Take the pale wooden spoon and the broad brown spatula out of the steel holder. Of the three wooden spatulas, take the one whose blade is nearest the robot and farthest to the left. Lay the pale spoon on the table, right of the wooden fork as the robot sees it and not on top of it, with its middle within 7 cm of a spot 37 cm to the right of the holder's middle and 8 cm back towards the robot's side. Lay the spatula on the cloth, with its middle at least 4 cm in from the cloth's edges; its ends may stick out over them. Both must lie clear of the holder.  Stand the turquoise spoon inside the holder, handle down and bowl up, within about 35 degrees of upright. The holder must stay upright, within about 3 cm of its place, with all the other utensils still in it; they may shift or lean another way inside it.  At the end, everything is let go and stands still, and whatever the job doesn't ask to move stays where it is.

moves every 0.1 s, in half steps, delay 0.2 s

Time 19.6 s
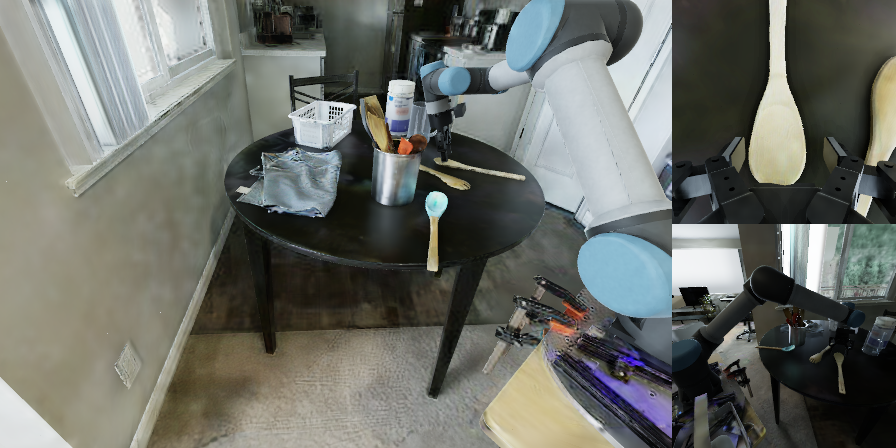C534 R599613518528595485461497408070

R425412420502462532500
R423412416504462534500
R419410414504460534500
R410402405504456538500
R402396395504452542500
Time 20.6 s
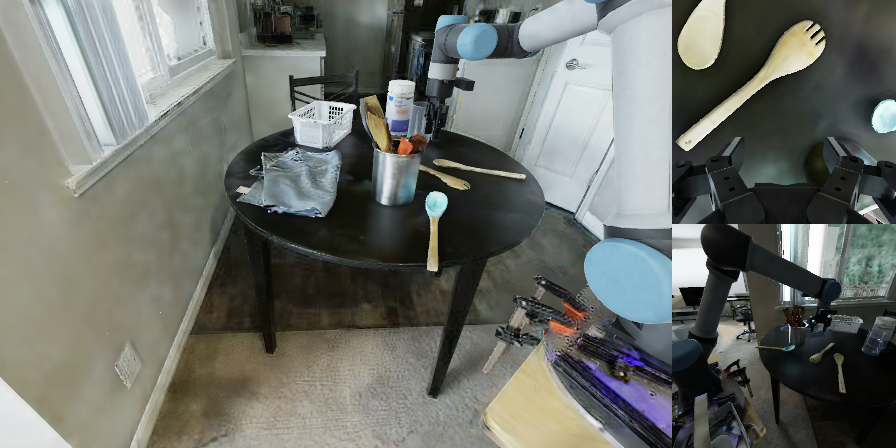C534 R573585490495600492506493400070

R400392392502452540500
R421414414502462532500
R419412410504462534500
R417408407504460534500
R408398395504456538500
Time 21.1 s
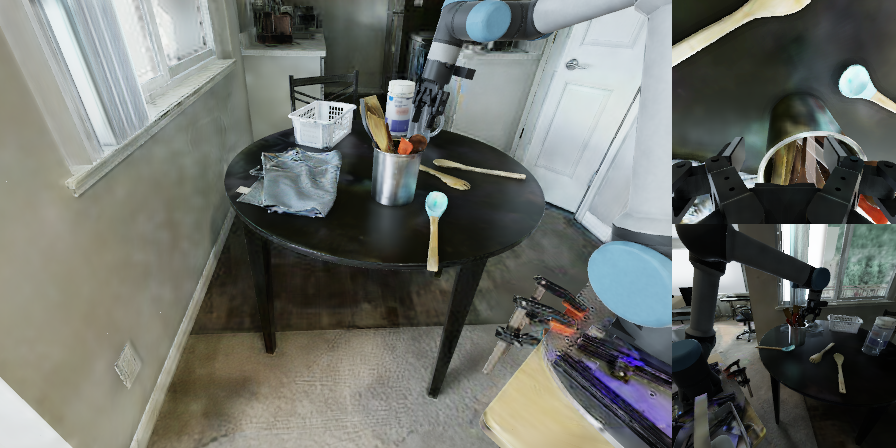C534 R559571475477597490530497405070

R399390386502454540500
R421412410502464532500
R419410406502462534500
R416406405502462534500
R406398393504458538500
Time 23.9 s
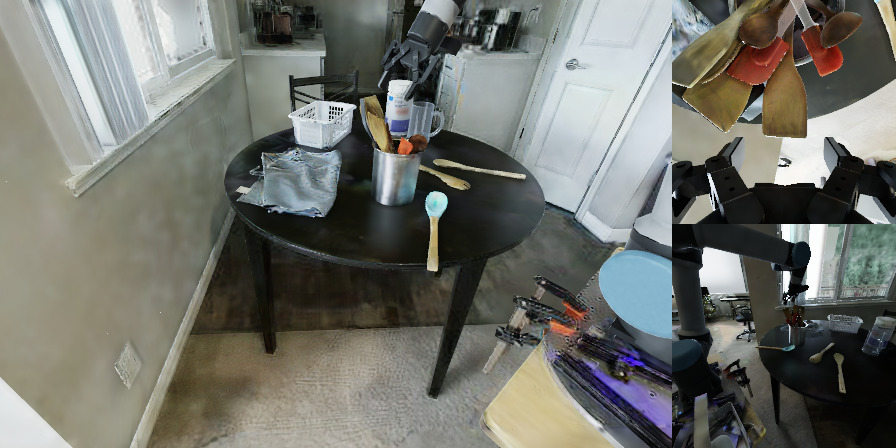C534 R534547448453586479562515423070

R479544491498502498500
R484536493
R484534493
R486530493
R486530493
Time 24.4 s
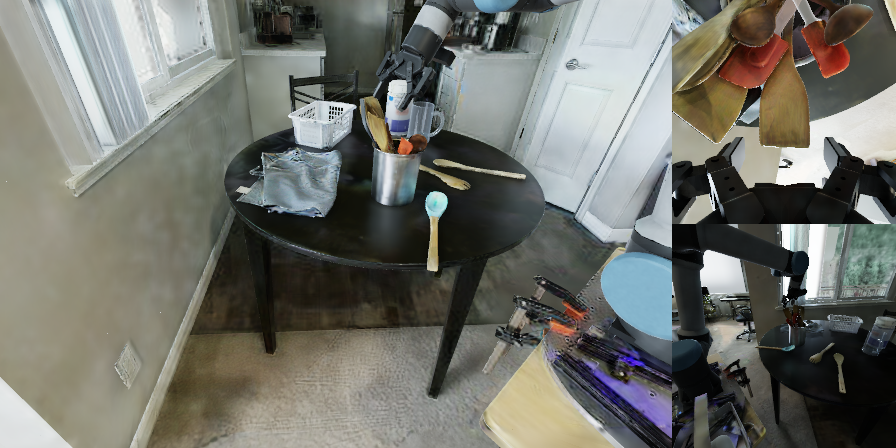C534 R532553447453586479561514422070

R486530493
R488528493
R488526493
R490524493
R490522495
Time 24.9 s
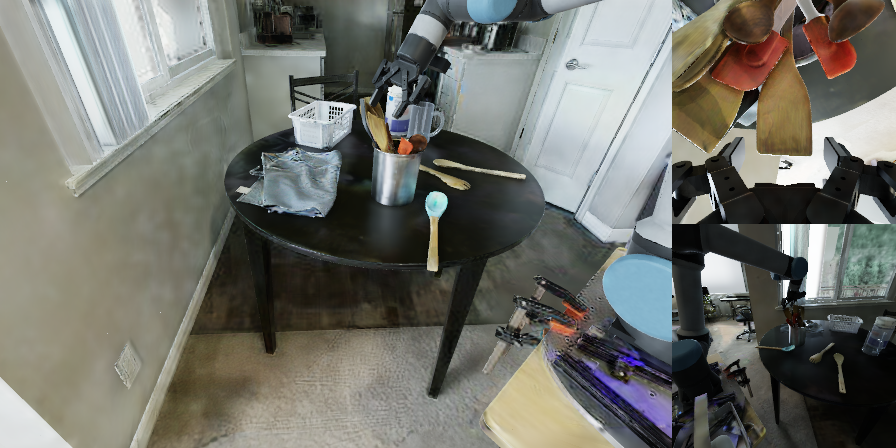C534 R530557446453586479561514422070

R492520494
R492518496
R494516496
R494514496
R494514496
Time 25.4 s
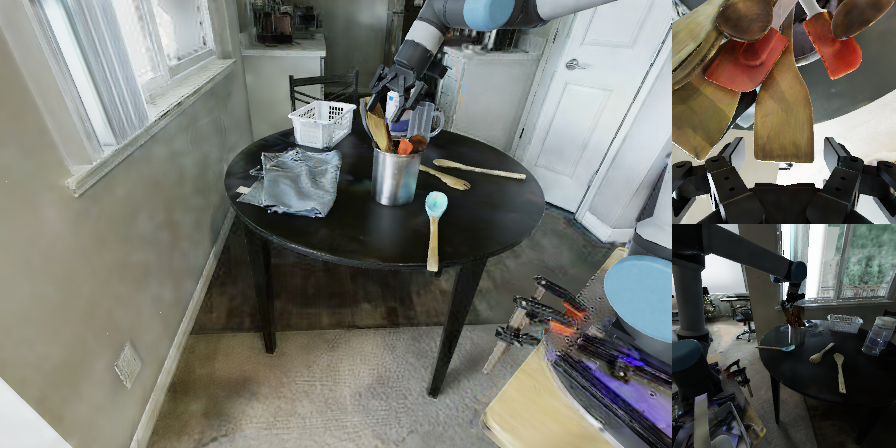C534 R528559446453586479561514422070

R494514496
R494514496
R496512498
R496512498
R496512498
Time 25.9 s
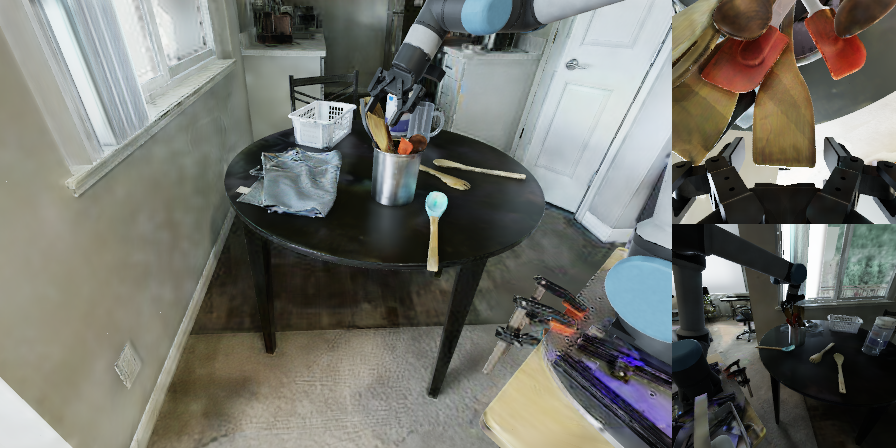C534 R527561445453586479561514422070

R496510498
R496510496
R496510496
R496510496
R496512496
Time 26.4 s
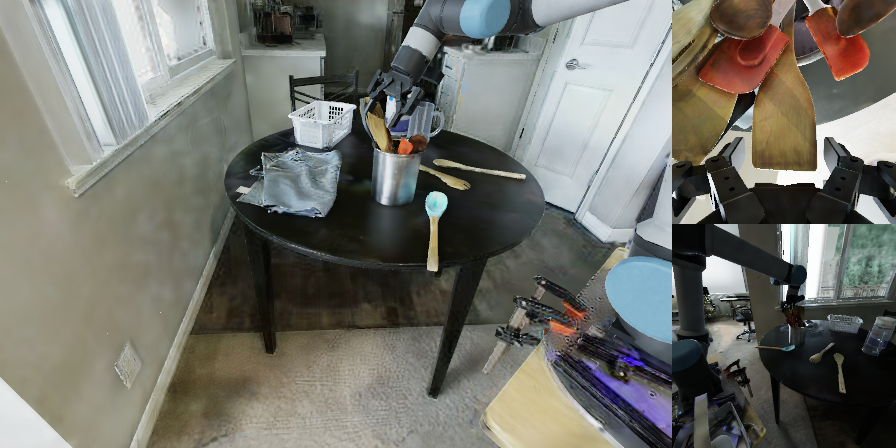C534 R527562445453586479561514422070

R496512498
R496512498
R498510498
R498508498
R500506498
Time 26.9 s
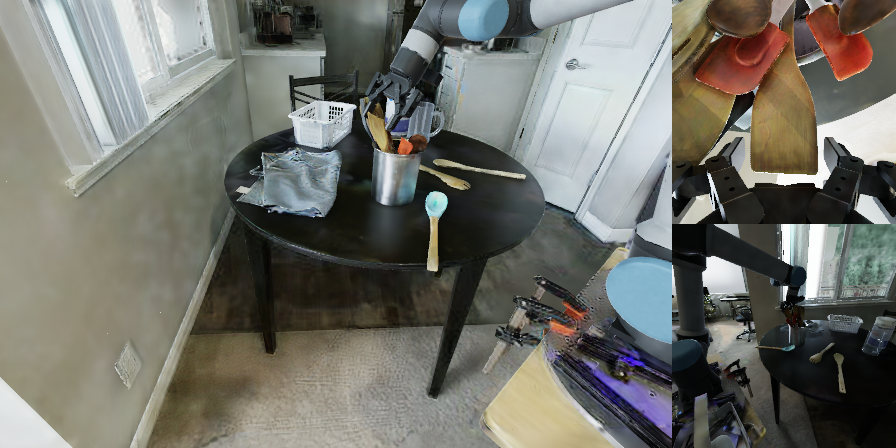C534 R526563445453586479561514422070

R500504498
hold
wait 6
R500500500498500500460
R500500500498500500460
R500500500498500500460
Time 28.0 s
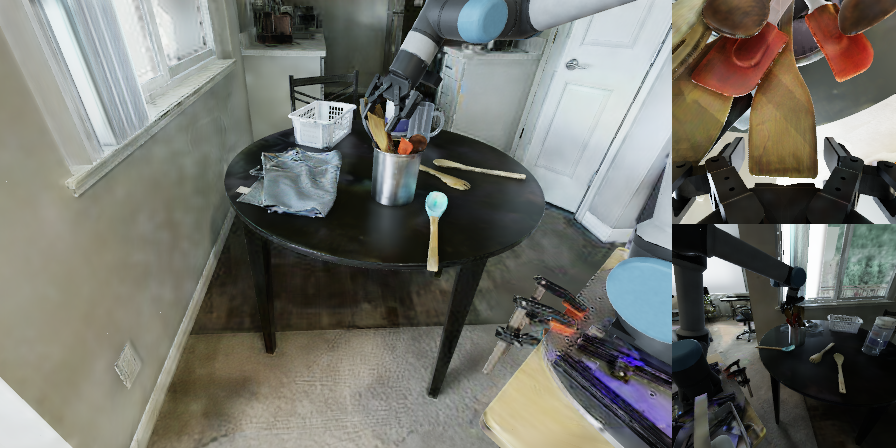C534 R526564445453586479561514422070

hold
R500496502500500500460
R500496504502500500460
R500498504502500500460
R500498504502500500460
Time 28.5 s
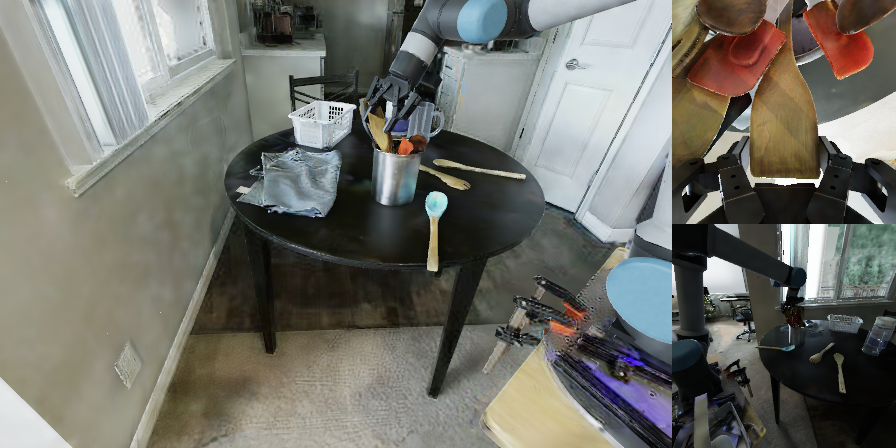C534 R526564444453585478561513422057

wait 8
R489474485
R478448473
R461410452
R448378435
R440356423
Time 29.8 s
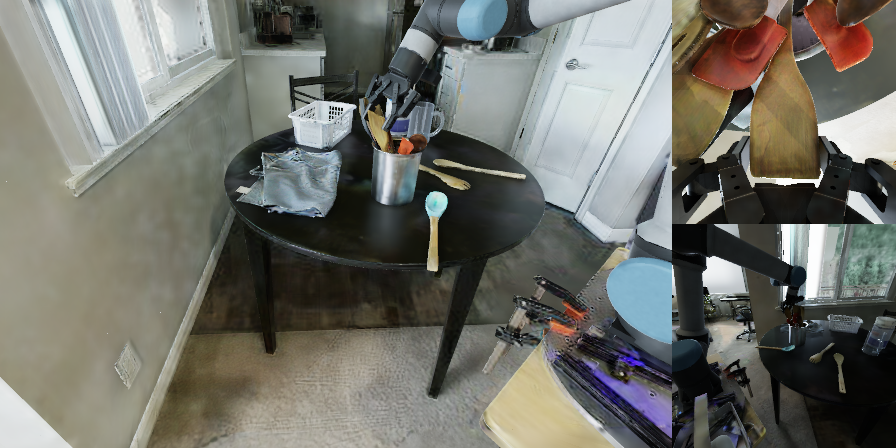C534 R525560443453586478561513422057

R450384437
R448376433
R446372429
R439358421
R435346416
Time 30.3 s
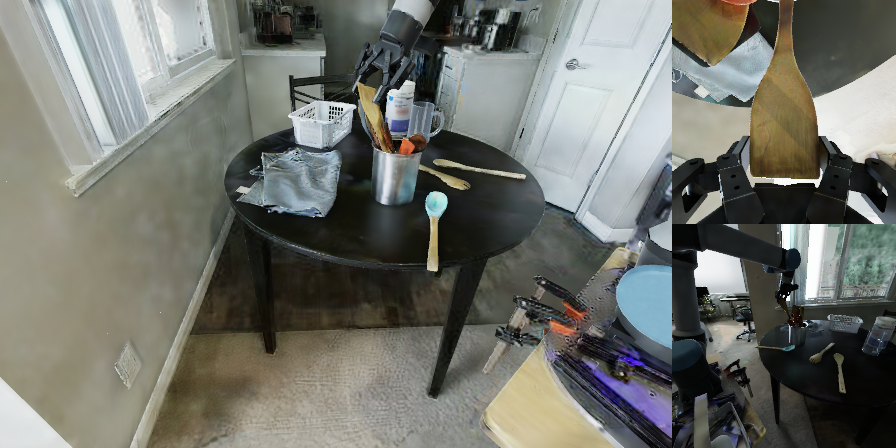C534 R517542434453586479561514422057

R450378431
R448376429
R438378423
R423372414
R406372405
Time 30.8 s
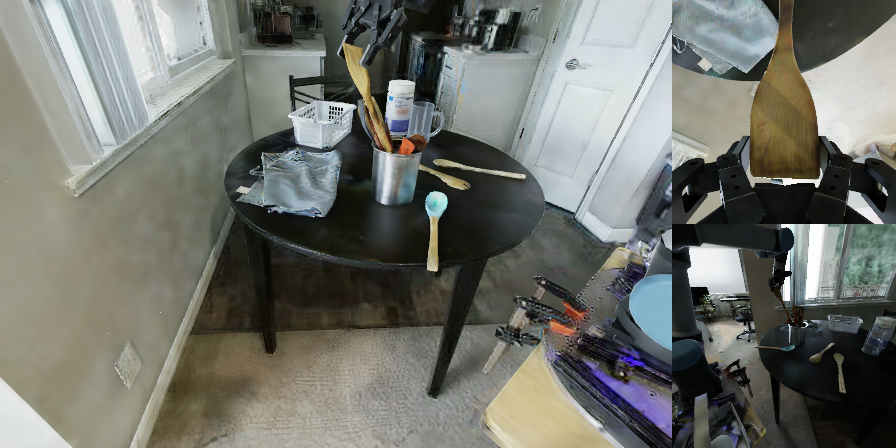C534 R507520423453586479561514422057

R424404424
R415410419
R407414415
R395408408
R414428425
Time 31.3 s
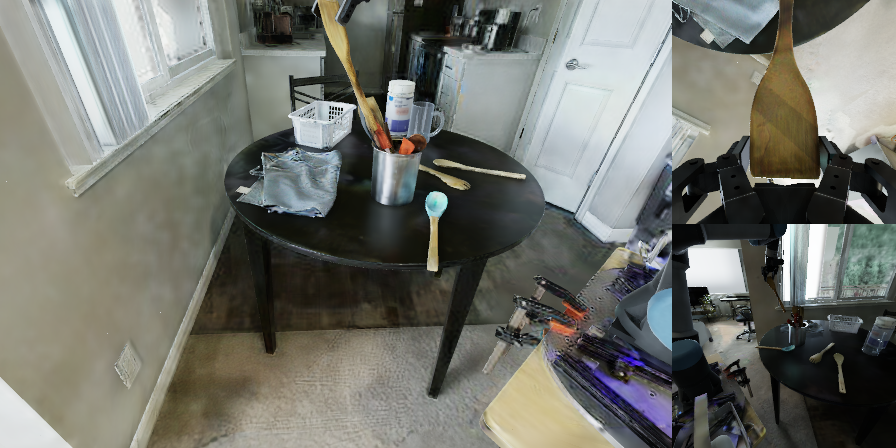C534 R496505412453586479561514422057

R439450445
R464474466
R481488481
R491498490
R500504498
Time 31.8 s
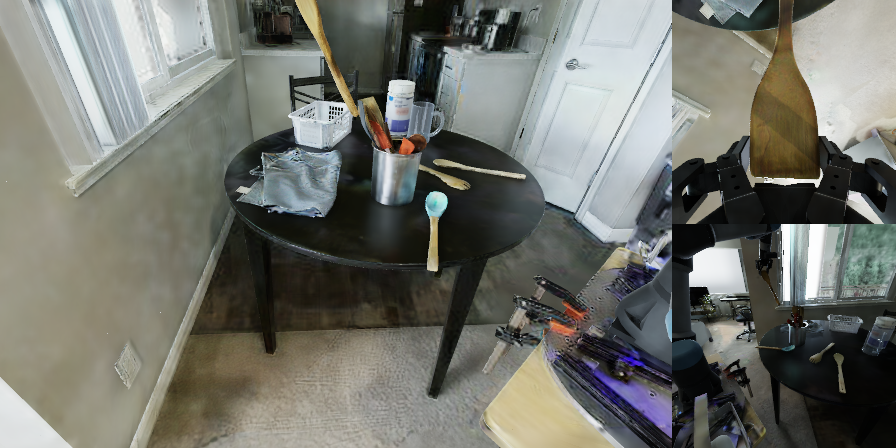C534 R485496403453586479561514422057

R504506504
R506508506
R508506506
R506506506
R506502506
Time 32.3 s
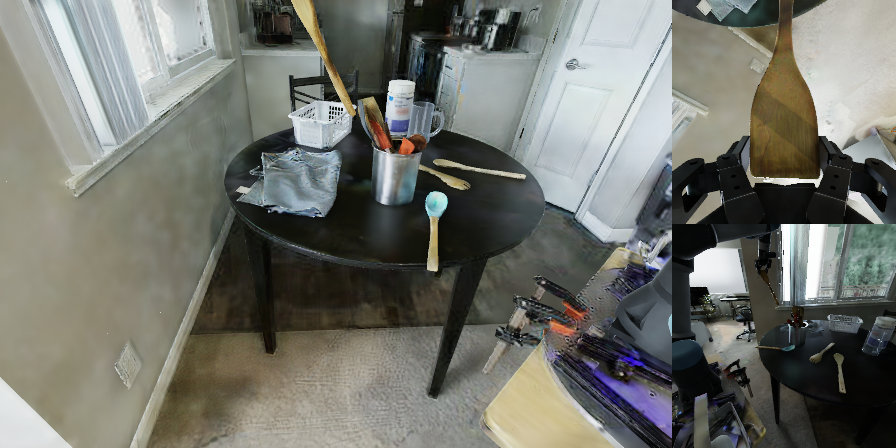C534 R484496402454586478561513422057

R504498504
R502496502
R500496500
R500496498
hold
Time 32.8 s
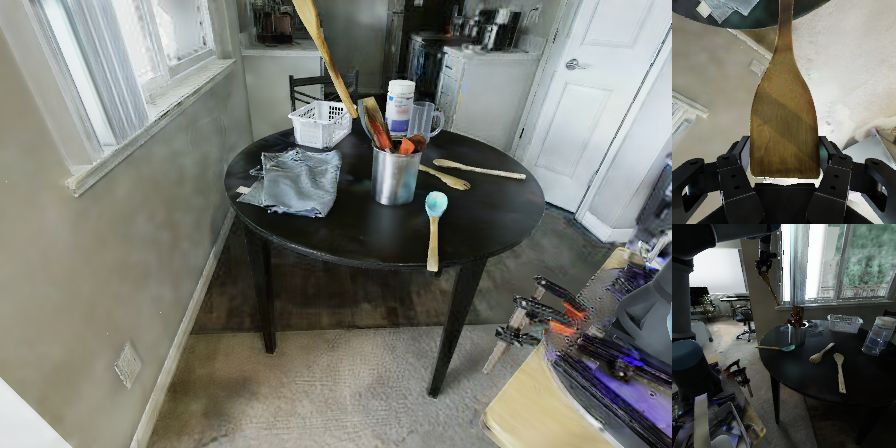C534 R485497403453586478561513422057

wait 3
R494512506502500500490
R484546527510496493490
R467598558521490487490
R449664591537482478490
R435730622550472467490
R446698603542476472490
R441738618550470465490
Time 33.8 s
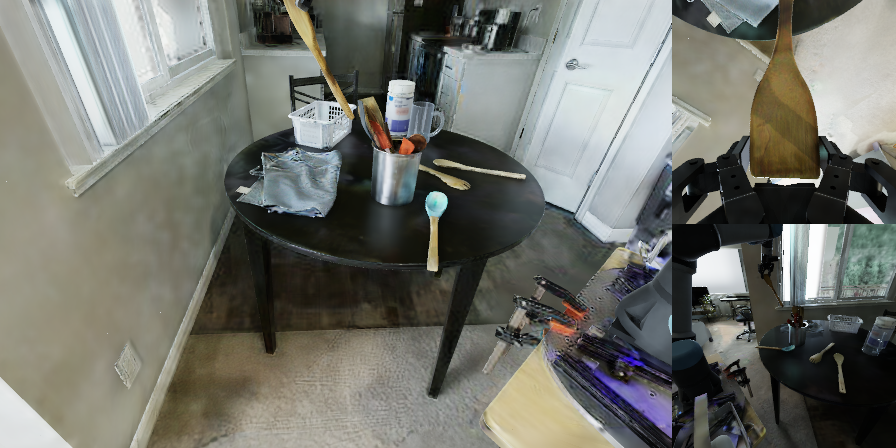C534 R481508410459590486565518426057

R457680585537478474490
R454724601546472465490
R452764613554466457490
R463722590544470463490
R463754596552466455490
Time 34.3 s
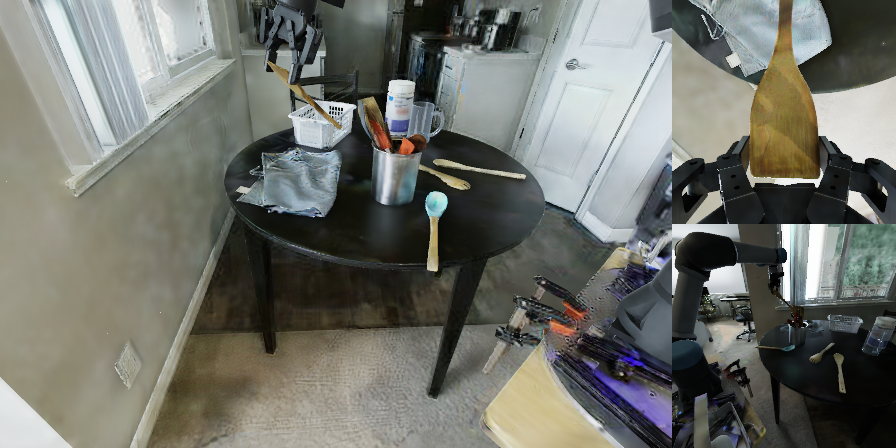C534 R473540427475597504578523441057

R476690567538474466490
R480716571544470457490
R484732569547466453490
R490744567551464449490
R495696550540472458490
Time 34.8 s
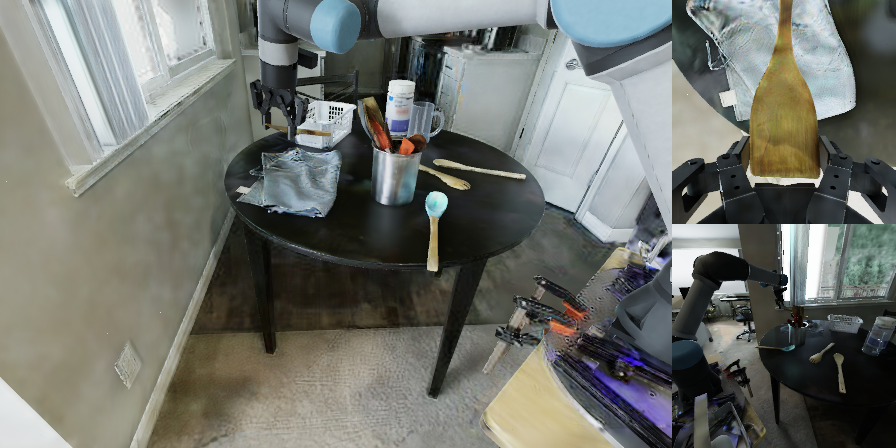C534 R468572440493596526590518460057

R500680540538474460490
R506652528532478464490
R507622520524482471490
R507588512517488479490
R504558504509492485490
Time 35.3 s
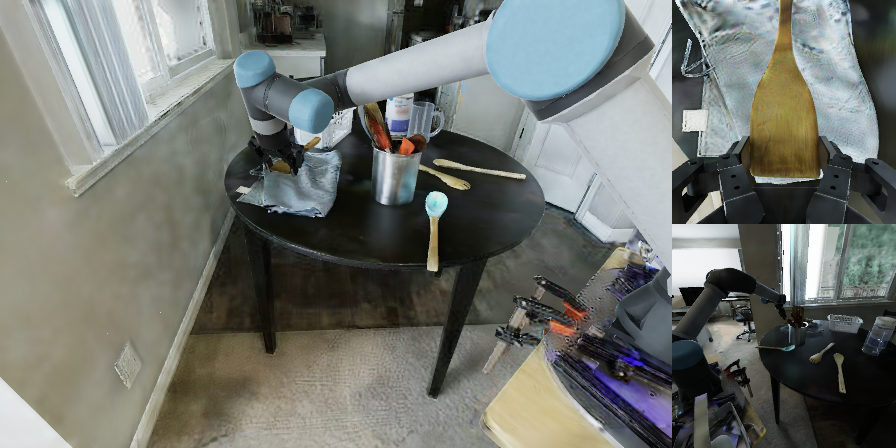C534 R468599447507589546597505475057

R504536500506496492490
R502524498
R502518498
R502514496
R502512496
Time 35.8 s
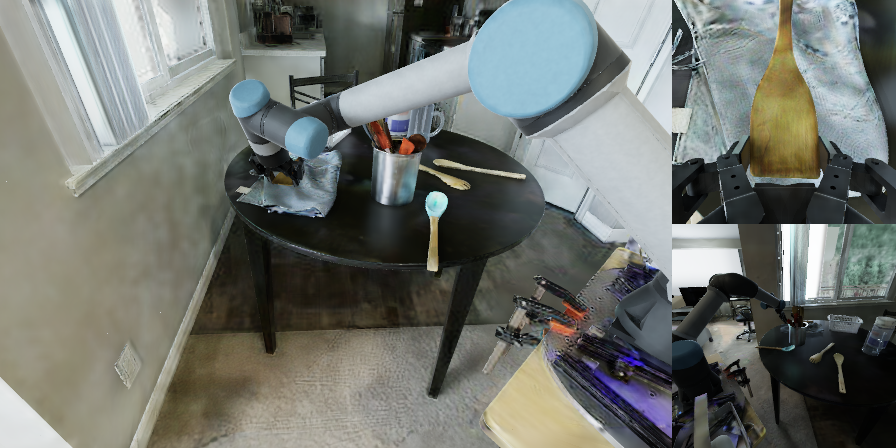C534 R468605448510586550598501478057

R502508498
R502506498
hold
hold
hold
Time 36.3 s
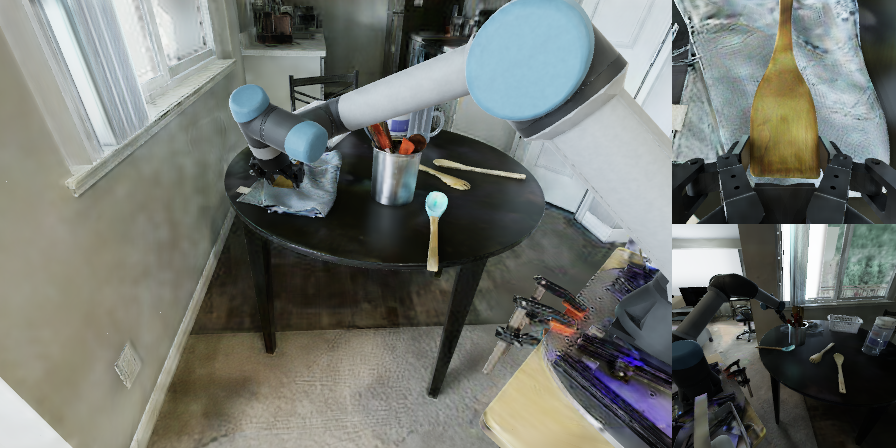C534 R468606448511586550598500479057

hold
R498496502
R498496502
R500496502
R500496502
R500496502
R500496502
R500496502
R500496502
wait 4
R500504500
R500512500
R500516500
R500522500
R500528500
R502530498
R502530498
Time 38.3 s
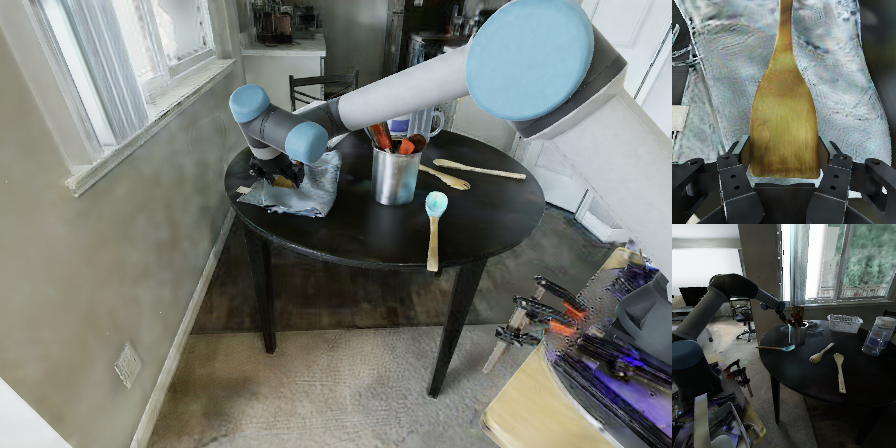C534 R468607448510586550598501479057

R502530498
R504530498
R504530498
R504530498
R504528496
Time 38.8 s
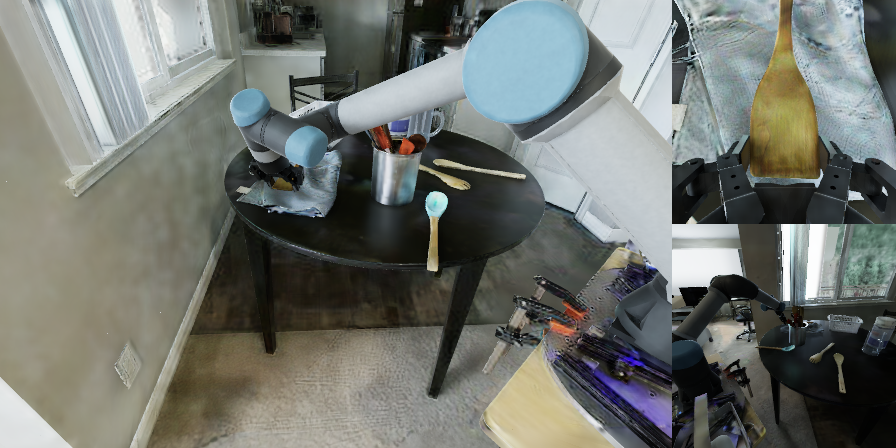C534 R468609448510586550598501479057

R504528496
R504526496
R504526496
R504526498
R504526498
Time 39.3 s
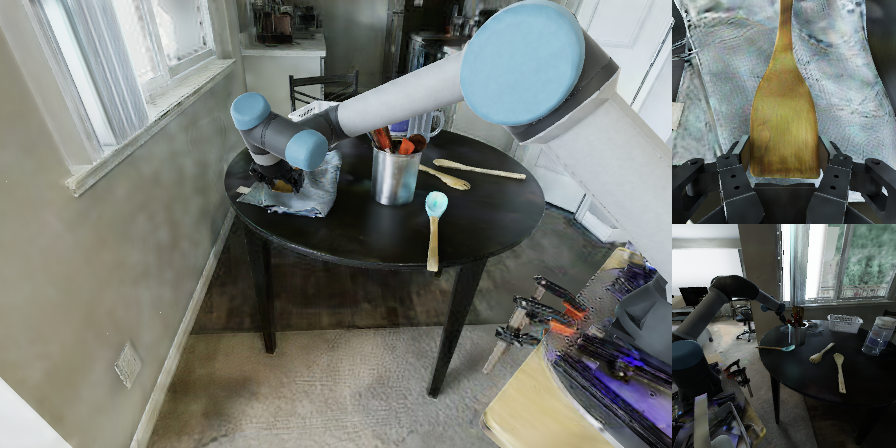C534 R468610448510586550598501479057

R504526498
R504526496
R504526496
R504526496
R504526496
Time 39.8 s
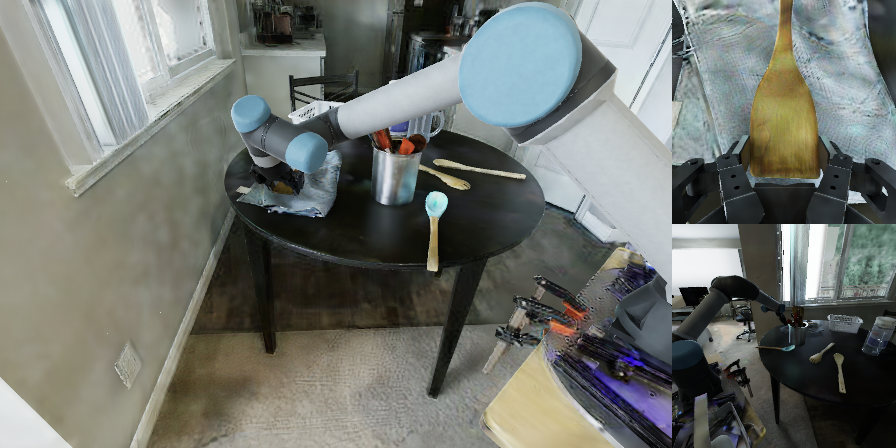C534 R468611448510586550598501479057

R504524496
R504522496
R504520496
R504518496
R502516496
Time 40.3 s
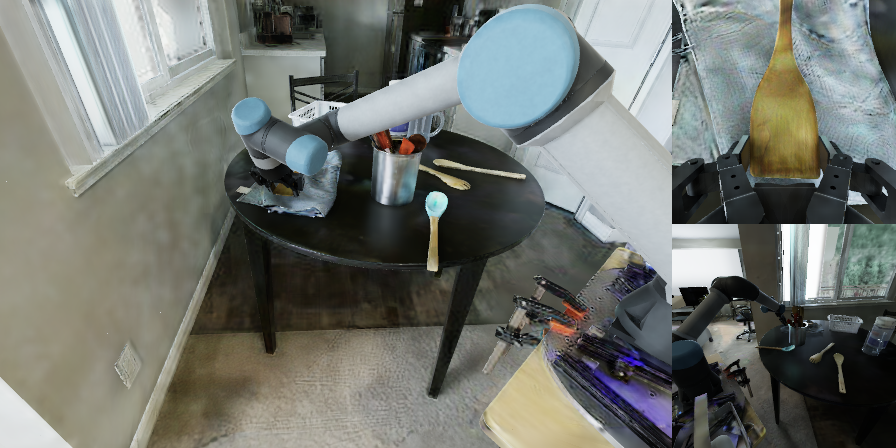C534 R468613448510586550598501479057

R502512498
R500508498
hold
hold
hold
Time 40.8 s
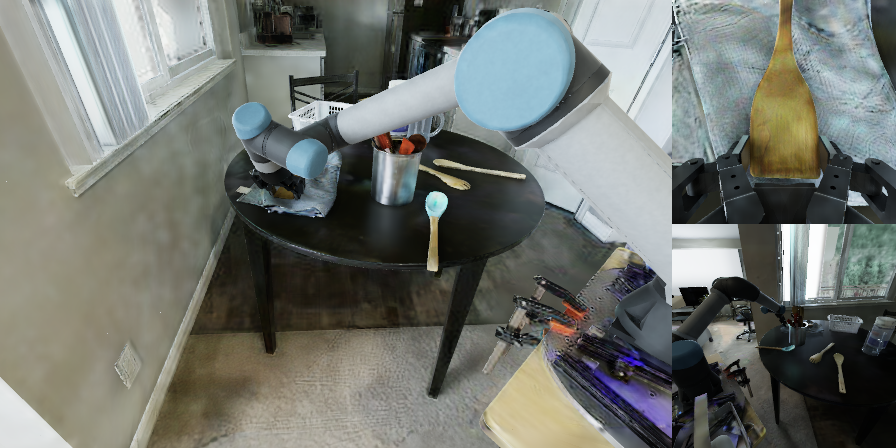C534 R468615448511586550598500479057

R498496500
R498496500
R498496500
R498496500
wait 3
R500496500500500500519
R500494500500500500519
R510460495498500500519
R520426491498500500519
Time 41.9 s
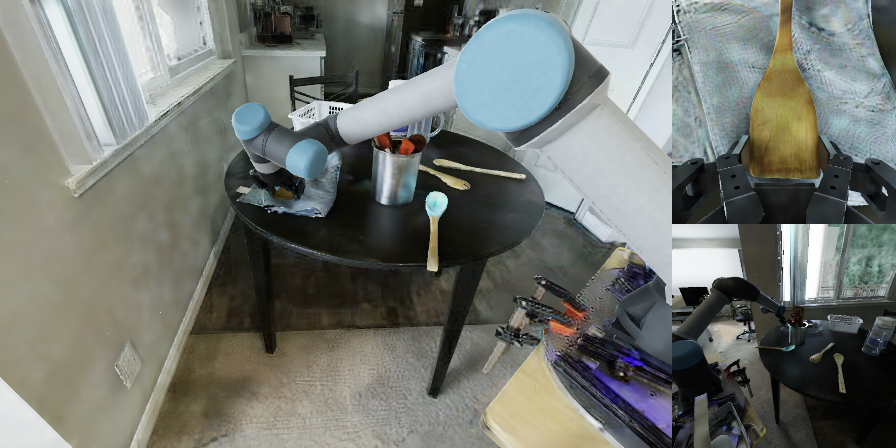C534 R468615448511586550598500479057

R555404475496500502519
R586394459494500502506
R615392447492502502500
R633394440492502502500
R608420454494502502500
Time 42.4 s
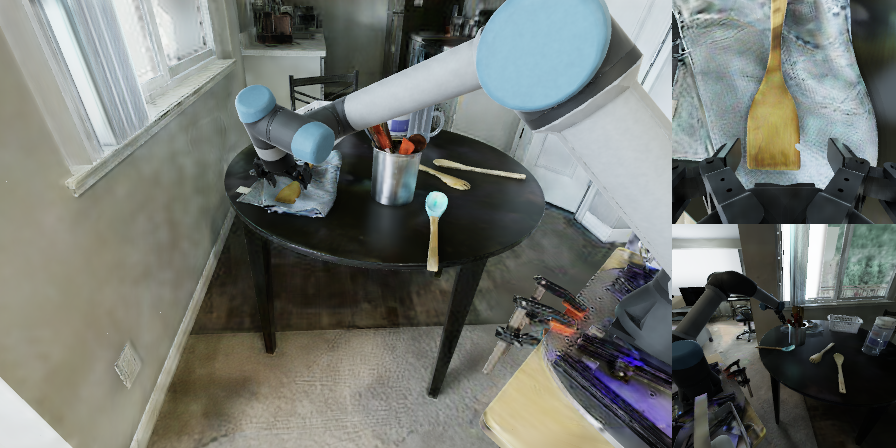C534 R474603444510587548598500479076

R611422452494502502500
R615422449492502502500
R627414443492502502500
R639406438492502502500
R609428452494500500500
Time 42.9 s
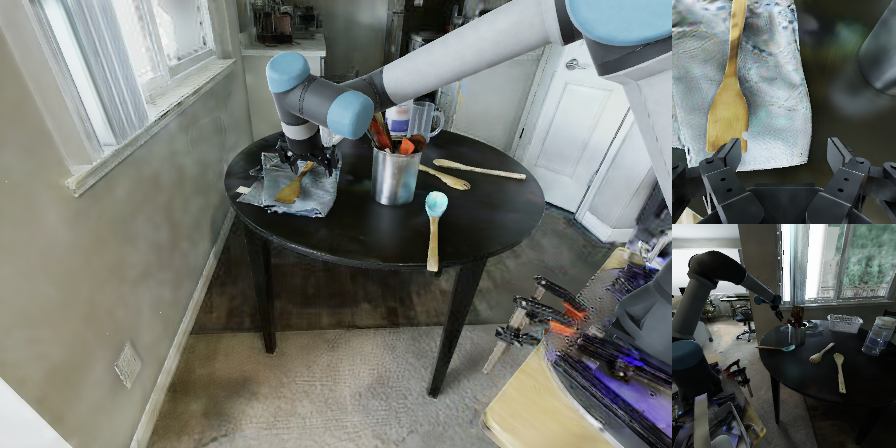C534 R491590436510589545598500478076

R613426449492500500500
R617424447492500500500
R629416441492502502500
R639408436492502502500
R644406434490502503500
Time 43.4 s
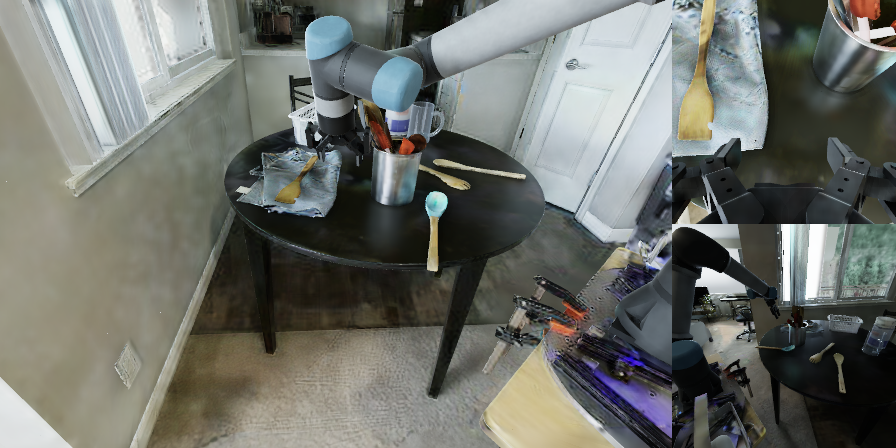C534 R509578428509591541597500478076

R613428449492502502500
R613428447492502500500
R617426445492502500500
R627418441492502500500
R603434452494500500500
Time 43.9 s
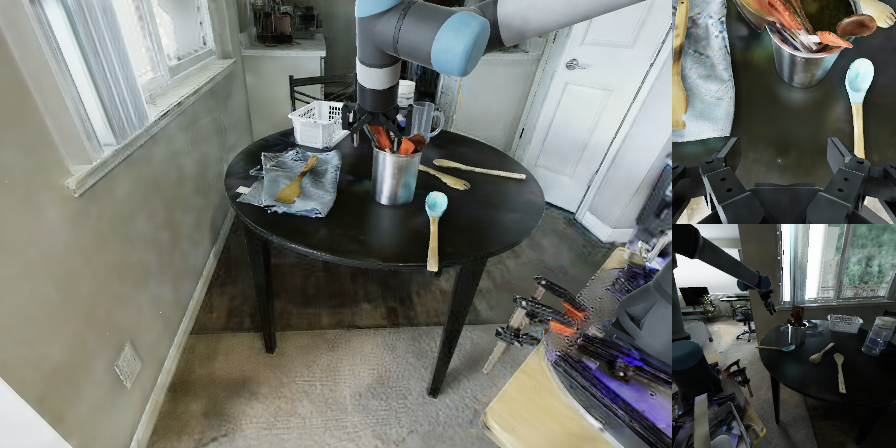C534 R527565419509592538597501477076

R574456466
R545476481
R526490491
R514496495
R510500497
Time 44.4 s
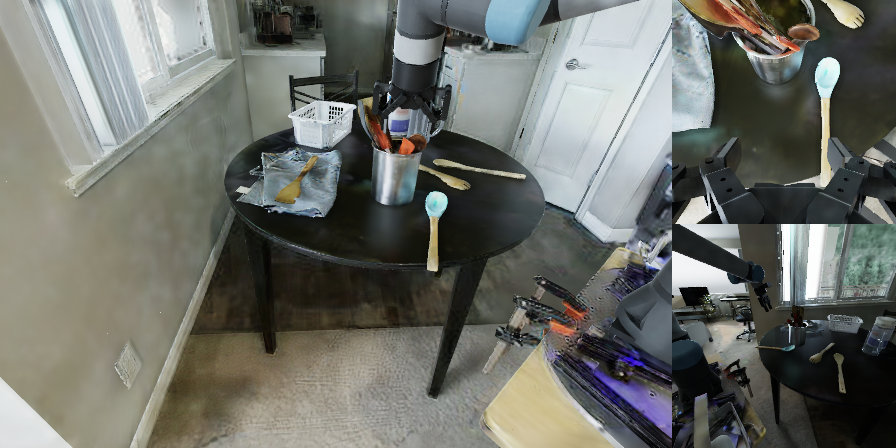C534 R539557413508593536597500477076

R506502500
R504502500
hold
hold
hold
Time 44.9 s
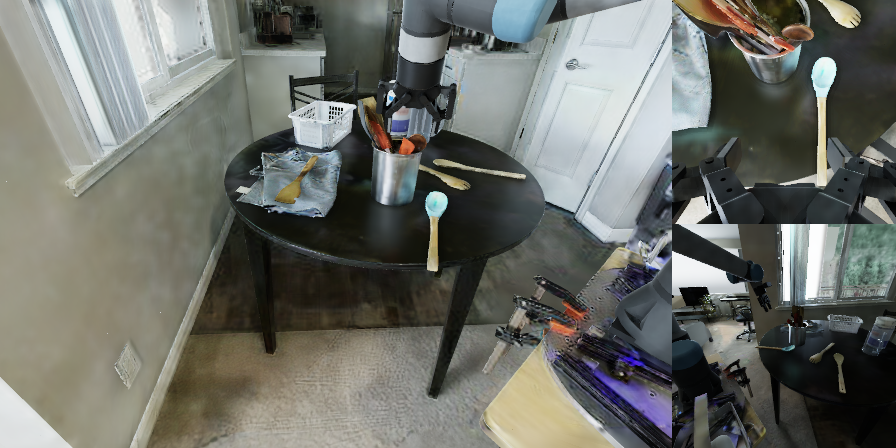C534 R540557413508593535597500477076

hold
R511526511496502500500
R544588532490502501500
R593664549482504503500
R637724552474504505500
R623692541478504505500
R632692527478504505500
R611654510482502505500
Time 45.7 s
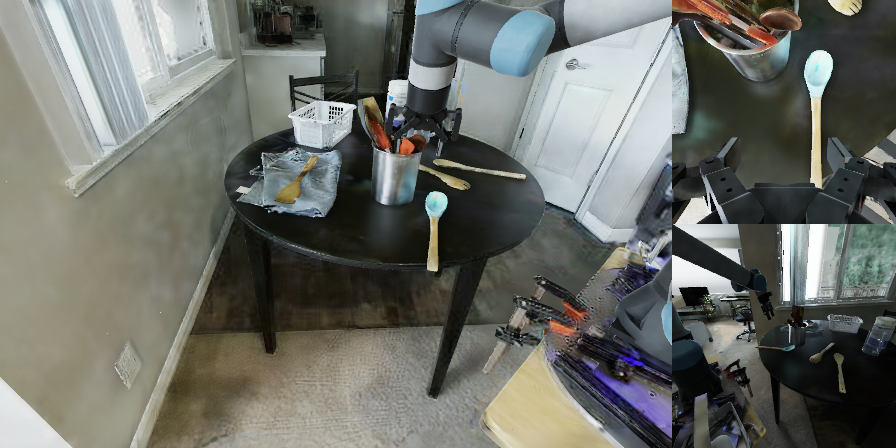C534 R551576419508596528597499475076

R580610503486502505500
R552570499492502502500
R528540498
R514520499
R506510500
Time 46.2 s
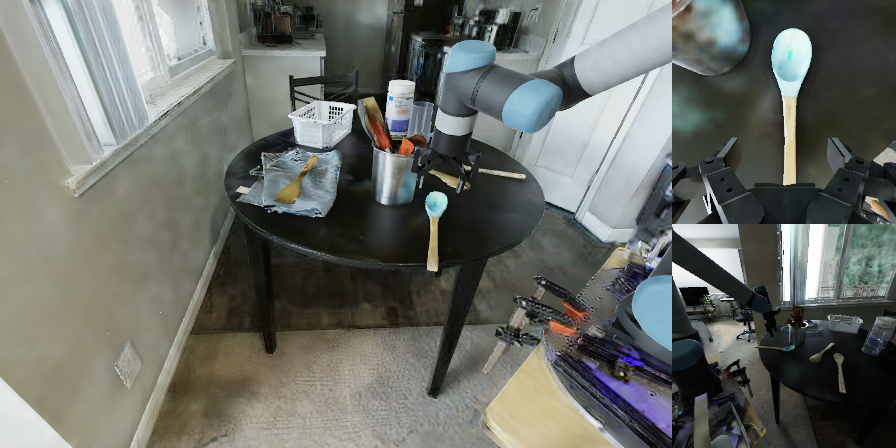C534 R564594420506598521597500474076

R504506500
hold
hold
hold
hold
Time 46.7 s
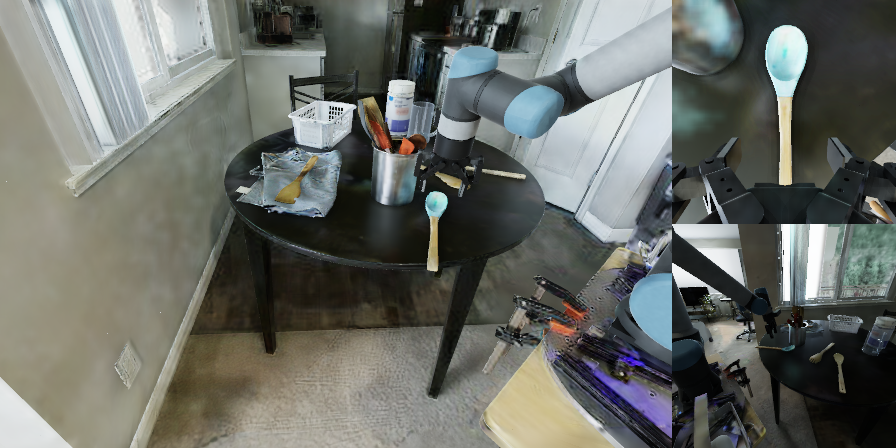C534 R566596420506598520596500474076

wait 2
R498510496496498502469
R498522494492498502469
R497534490488498505469
R497542488486500505490
R497546488486500505477
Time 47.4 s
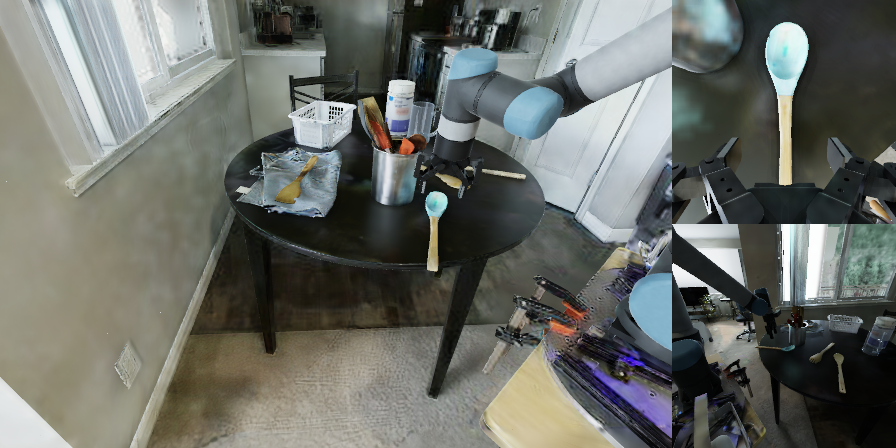C534 R565597420505598518597500474068

R497548486486500505493
R499536490490500503500
R499538490490500503500
R500538492490500503500
R500540492488500503500
